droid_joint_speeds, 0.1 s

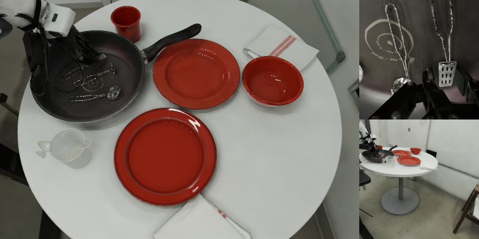R joints 17 46 10 -139 21 215 -20, 486 196 22, 43 11 -89, -36 93 -6, 35. Camera 694 -344 640, 4 45 -89, 100 -7 1

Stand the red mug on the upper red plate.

[0.00, 0.00, 0.00, 0.00, 0.00, 0.00, 0.00, 0.61]
